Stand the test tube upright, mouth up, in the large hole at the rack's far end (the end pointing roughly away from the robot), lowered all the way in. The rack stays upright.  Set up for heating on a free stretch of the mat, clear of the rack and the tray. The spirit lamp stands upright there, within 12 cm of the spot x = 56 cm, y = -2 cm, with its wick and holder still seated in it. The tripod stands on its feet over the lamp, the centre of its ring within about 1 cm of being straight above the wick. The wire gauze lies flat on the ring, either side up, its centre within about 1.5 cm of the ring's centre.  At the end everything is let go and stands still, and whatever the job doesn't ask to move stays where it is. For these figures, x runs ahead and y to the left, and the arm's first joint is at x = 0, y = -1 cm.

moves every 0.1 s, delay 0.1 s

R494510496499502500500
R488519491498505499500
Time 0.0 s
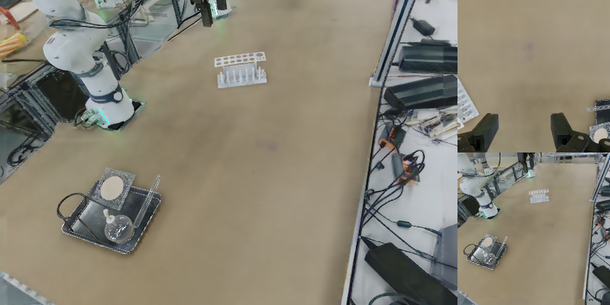C549 R484572426501600502461502408064e374517471

R480530486497509499500
R472536482495512498500
R466538482494514497500
R471527488495511497500
R470526490495512497500
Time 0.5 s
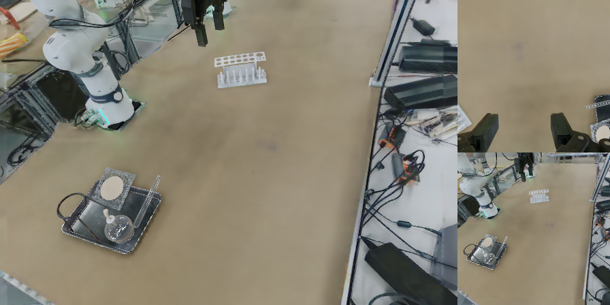C549 R479584420501600499450499413064e369517472

R469528489494514496500
R467533486492516496500
R465537484492518496500
R463538484491519496500
R467533487492518496500
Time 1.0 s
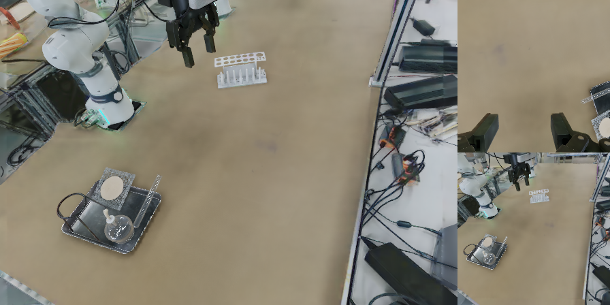C549 R470596415503600491435495424064e361516475

R467532487492519496500
R467532487491520495500
R472527489492517496500
R471529489491518496500
R470530488491519496500
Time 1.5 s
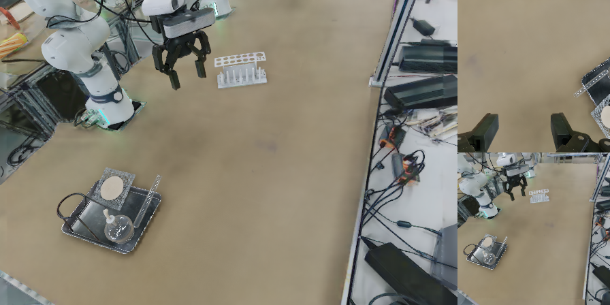C549 R460609409502598482419492442064e355516477

R474525489492517496500
R473527488492518496500
R472528486491519496500
R475523488492516496500
R474526488491517496500
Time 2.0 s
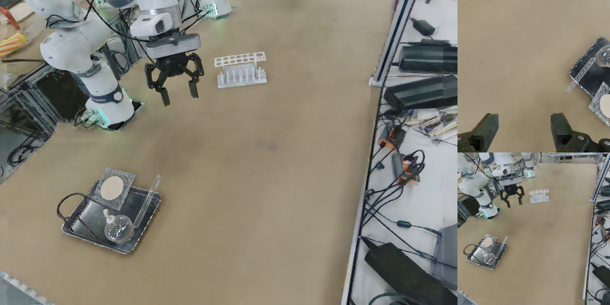C549 R452620404500596474408490462064e353516479

R473528487491519496500
R476524489492516496500
R474527488492517496500
R474529486492518496500
R477526487492517496500
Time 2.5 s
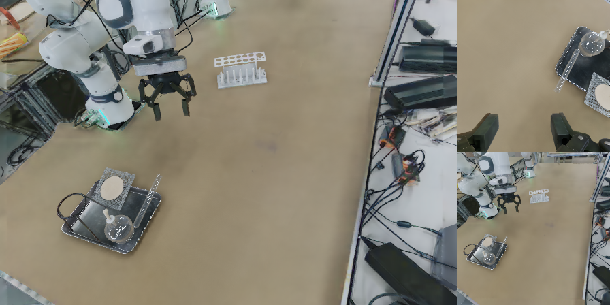C549 R443630399497594466402491484064e354516480

R476530486492517496500
R476533485492517497500
R478532485493516497500
R477535484494516497500
R478536483494517496500
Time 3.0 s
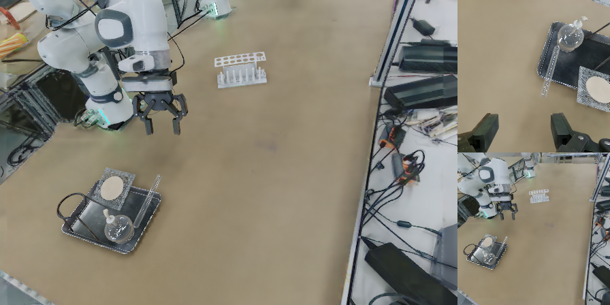C549 R434641394491591459400493505064e358516479

R476539482493517496500
R478539483494515497500
R481537485495513497500
R485532487497511497500
R489526488497509497500
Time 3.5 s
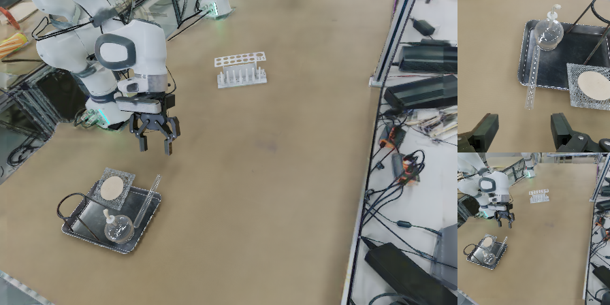C549 R425655388485588454403496524064e365516472

R492520489498507498500
R497513491498504498500
R500510491498503498500
R501508491498503498500
R500508490498503498500
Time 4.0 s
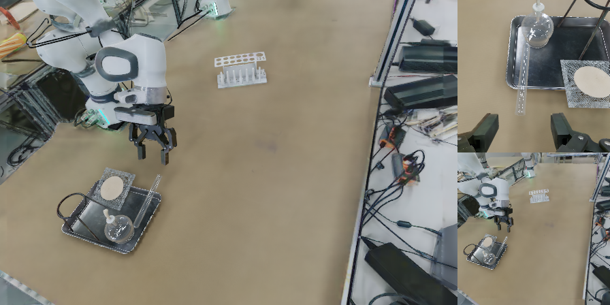C549 R422660387483587454405498530064e369517467

R500509490499502498500
R500509490499502498500
R500510490
R500508491
R501505493
